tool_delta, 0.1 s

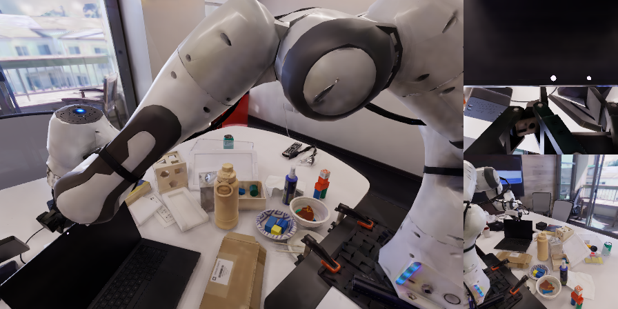R -412 432 425, -43 89 13, -28 1 -96, 46. Camera 667, 1 48 88, 100 -1 0

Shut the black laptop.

R565503477498512500499
